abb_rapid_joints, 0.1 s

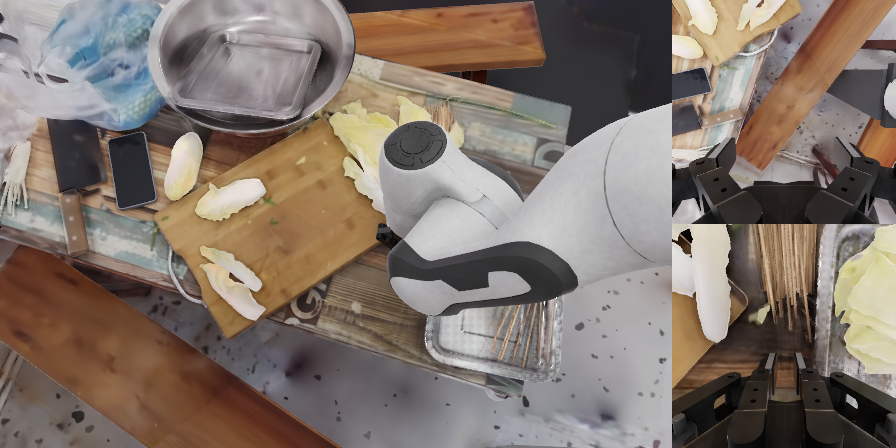R joints 27 21 6 -136 -14 148 16, 396 -140 31, -7 -15 -99, -28 -95 16, 16. L joints 0 -41 -1 -153 0 112 45, 331 377 326, 1 0 -100, -100 1 -1, 85. Camera 130 21 869, 37 -3 -93, -9 -100 0
T_ROB_R: MoveAbsJ [26.8,20.7,5.8,-136.3,-13.7,148.2,15.6], vmax, fine, tool0;
T_ROB_R: g_MoveTo 16.1;
T_ROB_L: MoveAbsJ [-0.3,-41.1,-0.9,-152.6,-0.4,111.8,44.8], vmax, fine, tool0;
T_ROB_L: g_MoveTo 84.9;

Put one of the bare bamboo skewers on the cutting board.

T_ROB_R: MoveAbsJ [27.3,21.7,4.9,-135.3,-15.9,148.3,17.6], vmax, fine, tool0;
